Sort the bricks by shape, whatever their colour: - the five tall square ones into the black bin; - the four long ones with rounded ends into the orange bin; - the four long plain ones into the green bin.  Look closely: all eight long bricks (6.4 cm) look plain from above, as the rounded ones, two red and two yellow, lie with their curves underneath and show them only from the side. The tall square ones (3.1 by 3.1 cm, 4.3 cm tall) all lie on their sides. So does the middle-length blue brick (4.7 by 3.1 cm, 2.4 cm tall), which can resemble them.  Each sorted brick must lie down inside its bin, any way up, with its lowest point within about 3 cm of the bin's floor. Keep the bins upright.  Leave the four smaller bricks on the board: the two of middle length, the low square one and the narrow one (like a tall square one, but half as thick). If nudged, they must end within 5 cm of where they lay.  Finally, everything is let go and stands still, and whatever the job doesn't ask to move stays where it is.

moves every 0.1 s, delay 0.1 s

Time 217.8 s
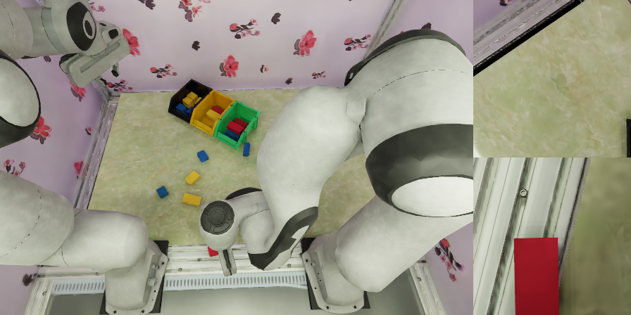C559 R491695291498600503470496595055e550550296 L402637404499600499554501584037e421545293

R490534493496499498500
R492529496497499497500
R494523498497499497500
R494518499498499498500
R495515501
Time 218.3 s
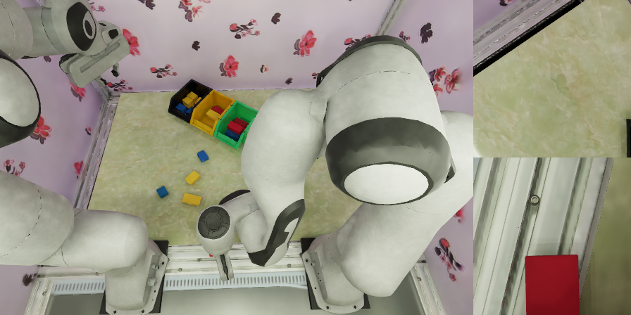C559 R489701289499600501471499596055e542554300 L402637404499600499554501584037e421545293

R496514501
R496514501
R496513499
R498512498
R499508498
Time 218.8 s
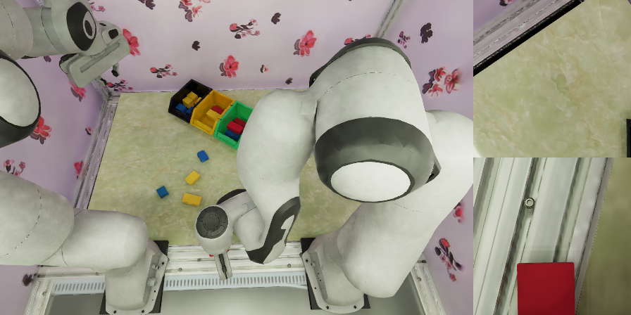C559 R488703290499600501470499595055e540556301 L402637404499600499554501584037e421545293

R500504499
R500507500
R501511501
R501513500
R500514499
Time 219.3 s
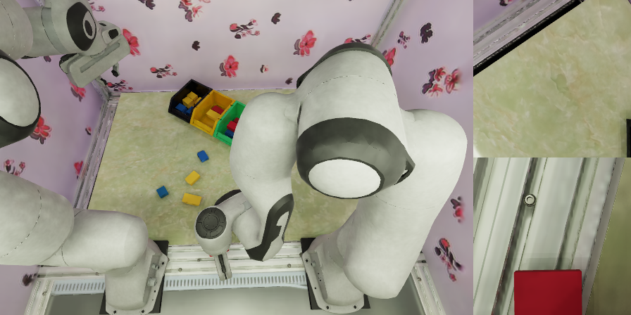C559 R488707289500600500470500595055e536559303 L402637404499600499554501584037e421545293

R499509499
R498504499
R498499500
R498497500
R499496500
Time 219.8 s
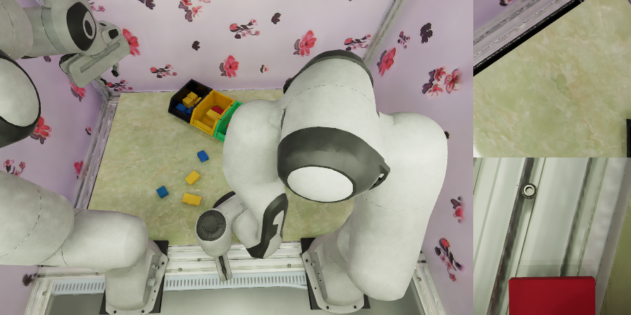C559 R488711289501600500470501595055e531562303 L402637404499600499554501584037e421545293

R499496500
R499496500501500500460
R500496501501500500460
R500496501501500500473
R500496501501500500482
